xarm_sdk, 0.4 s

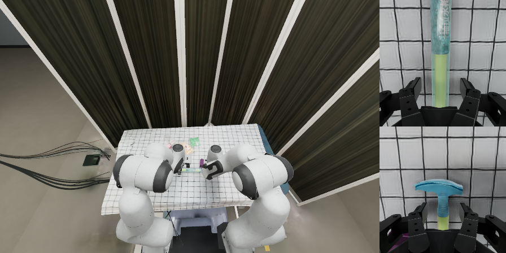R 416 -114 31, 0 0 -100, -100 2 0, 49. L 419 126 33, 0 0 -100, -100 2 0, 58. Camera -53 49 1141, 64 0 -77, 1 -100 0
right.set_servo_cartesian([415.5, -114.0, 31.0, 179.8, -0.1, -91.0])
right.set_gripper_position(486)
left.set_servo_cartesian([419.1, 126.2, 33.4, 179.8, 0.1, -91.2])
left.set_gripper_position(581)

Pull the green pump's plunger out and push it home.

right.set_servo_cartesian([416.6, -114.5, 24.2, 179.9, -0.1, -91.0])
right.set_gripper_position(487)
left.set_servo_cartesian([419.5, 126.5, 25.1, 179.9, 0.1, -91.0])
